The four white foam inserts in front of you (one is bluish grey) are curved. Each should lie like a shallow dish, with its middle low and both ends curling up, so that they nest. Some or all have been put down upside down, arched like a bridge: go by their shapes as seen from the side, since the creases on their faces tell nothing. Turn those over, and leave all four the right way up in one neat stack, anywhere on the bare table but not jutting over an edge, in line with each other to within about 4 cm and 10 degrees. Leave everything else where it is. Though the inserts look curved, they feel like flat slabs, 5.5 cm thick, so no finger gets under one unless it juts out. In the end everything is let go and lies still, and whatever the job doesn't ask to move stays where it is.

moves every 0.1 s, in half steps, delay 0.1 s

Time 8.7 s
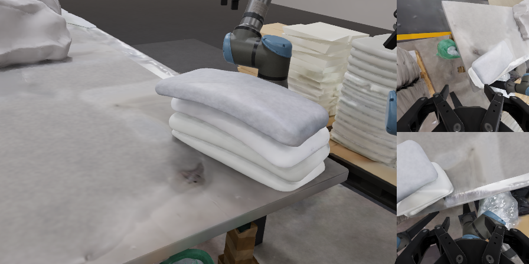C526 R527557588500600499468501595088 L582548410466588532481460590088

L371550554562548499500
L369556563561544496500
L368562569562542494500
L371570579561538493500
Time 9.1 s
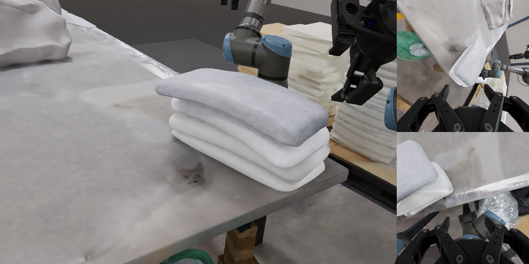C526 R527557588500600499468501595088 L559557420483568571505428569088

L374576586559532492500
L382582591557528491500
L390586594554524488500
L403588596548520487500
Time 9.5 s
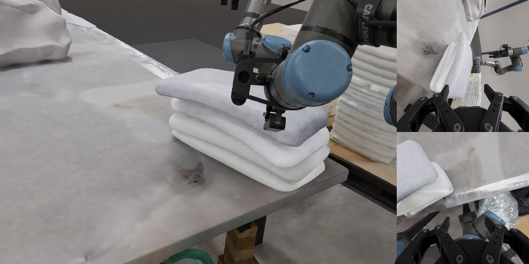C526 R527557588500600499468501595088 L536571436503537593511408536088

L416586595542516485500
L427580588536512486500
L441574579531510487500
L455562566523506487500
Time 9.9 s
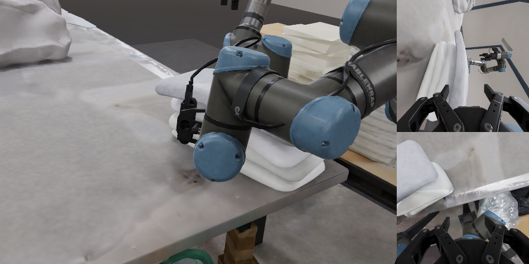C526 R527557588500600499468501595088 L523584451514513598506401512088

L469548552517504490500
L480530532509502494500
L491514513
L498504503
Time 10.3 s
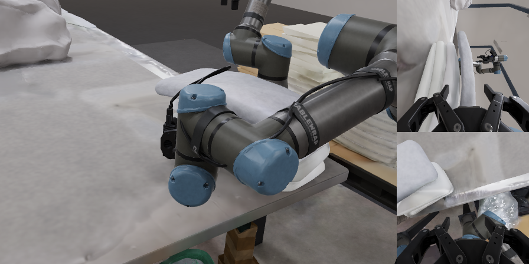C526 R527557588500600499468501595088 L516594461518500598500400500088

hold
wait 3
L498500511
L496500524
L495500533
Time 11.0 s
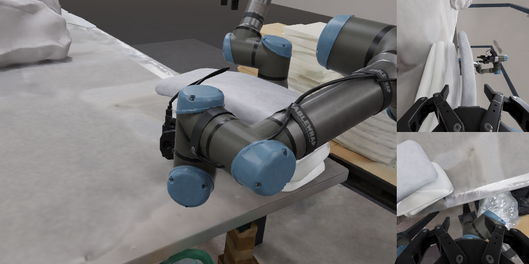C526 R527557588500600499468501595088 L516594462518500598500400500088

L497498529
L496498527
L497498529
L495498533
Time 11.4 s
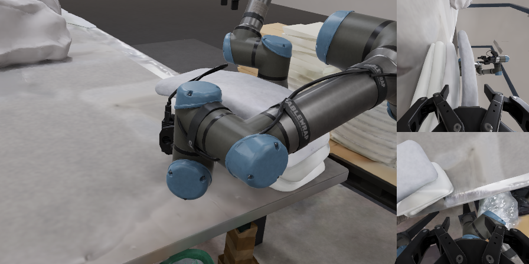C526 R527557588500600499468501595088 L515594468518500598500400500088

L497498529
L495498528
L497498529
L495496533
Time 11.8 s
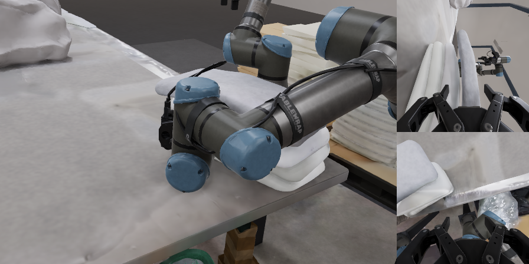C526 R527557588500600499468501595088 L514594473518500598500400500088

L495496528
L496498527
L497498525
L497498525
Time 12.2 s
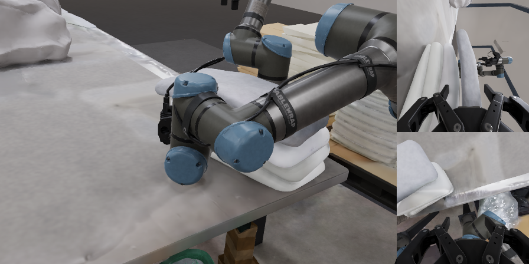C526 R527557588500600499468501595088 L513594478518500598500400500088

L496498524
L497498522
L498498513
L498498506500502500460
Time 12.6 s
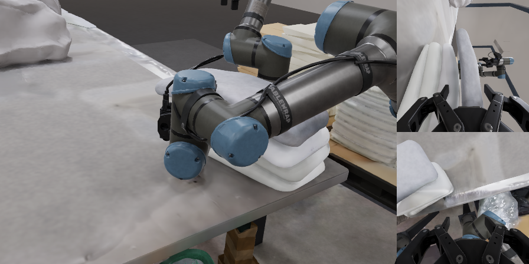C526 R527557588500600499468501595088 L513594483518500598500400500088

L500498500500502500460
L500498500500500500460
L501500498500500500460
L500500500500500500460
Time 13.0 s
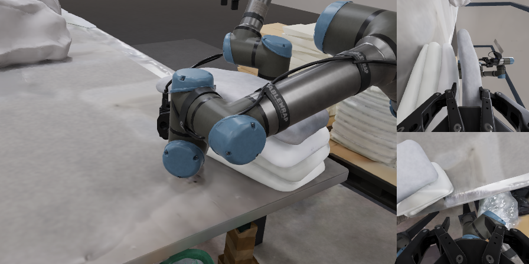C526 R527557588500600499468501595088 L513594483518500598500400500050

L500498500500500500460
L502502501500500500460
L500502500500500500460
hold
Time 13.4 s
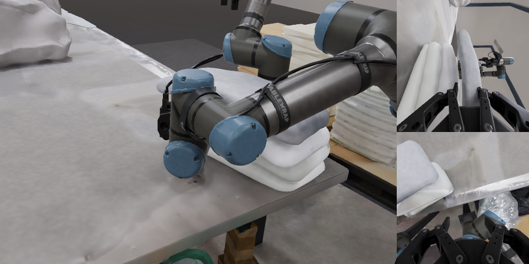C526 R527557588500600499468501595088 L513594483518500598499400500046

hold
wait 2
L500488500
L500476500
L500472500
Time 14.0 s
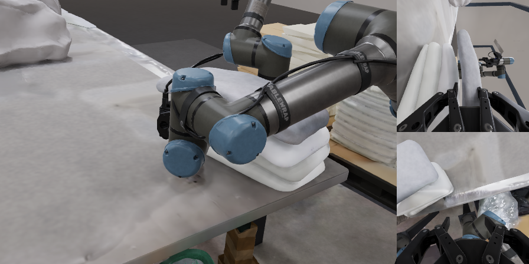C526 R527557588500600499468501595088 L512593483518500598500400500046

L500470500
L500468500
L500468500
L500480500
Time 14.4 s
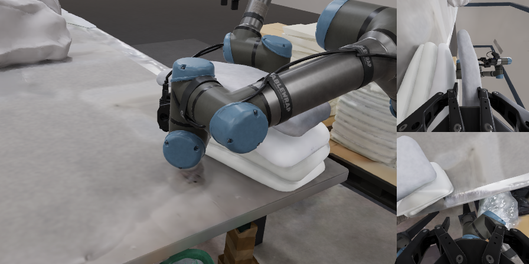C526 R527557588500600499468501595088 L512588483518500598500400500046

L500492500
hold
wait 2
L502480501498500506490
L507434500495498525490
